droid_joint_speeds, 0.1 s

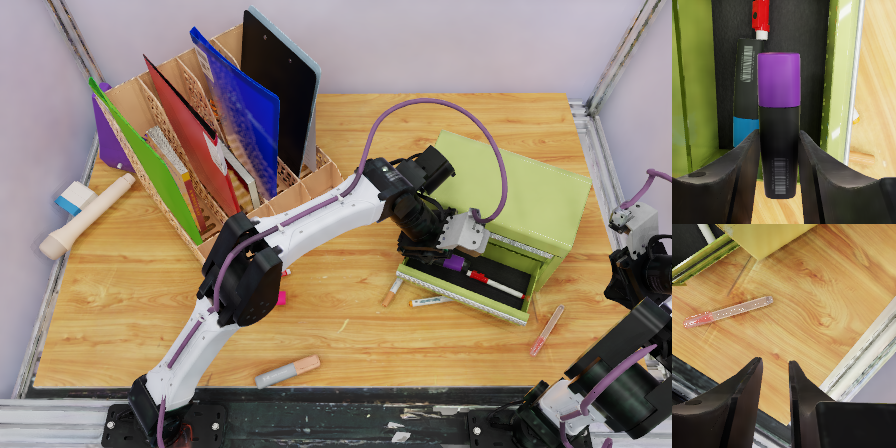R joints -50 81 66 -73 -36 -84, 207 -441 147, 47 35 -81, 59 -81 -1, 21. L joints -52 134 123 -53 29 56, 291 -155 98, -15 -59 -79, -92 37 -11, 26. Camera -167 7 972, 51 1 -86, 2 -100 -1

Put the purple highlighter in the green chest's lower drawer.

[0.00, 0.00, 0.00, 0.00, 0.00, 0.00, 0.76, 0.00, 0.02, -0.06, 0.09, 0.00, -0.01, 1.00]
